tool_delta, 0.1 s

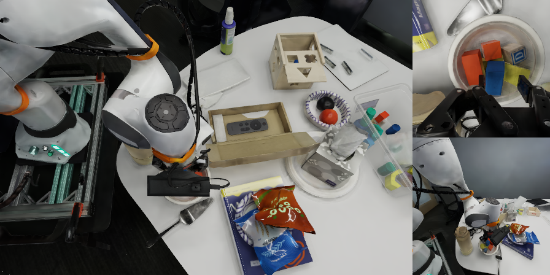R -66 704 251, -1 100 7, -100 -2 3, 50. Camera 804, 0 89 45, 100 0 0

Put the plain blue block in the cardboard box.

R501500500500500500492
